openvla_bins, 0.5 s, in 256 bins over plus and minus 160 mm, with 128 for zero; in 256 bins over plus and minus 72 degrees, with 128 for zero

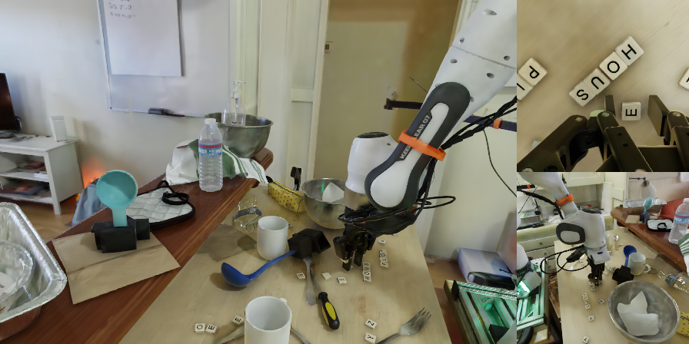R 246 239 844, -3 93 35, -86 15 -48, 38. Camera 527, 4 -94 -35

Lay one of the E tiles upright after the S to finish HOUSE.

128 129 128 128 128 128 109
